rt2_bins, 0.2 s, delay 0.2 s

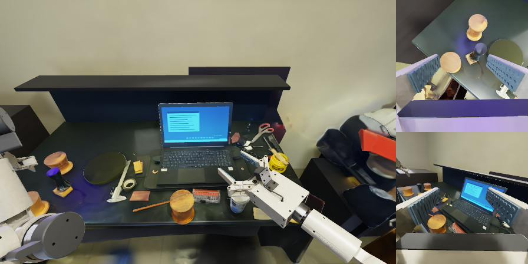R 483 -96 326, 81 58 -10, 59 -80 14, 76. L 536 583 214, 41 34 -85, 64 -76 0, 76. Base. Camera 168 -1 676, 79 -2 -62, -2 -100 0

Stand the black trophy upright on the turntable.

0 128 128 128 128 128 128 0 128 128 128 128 128 128 0 136 128 128
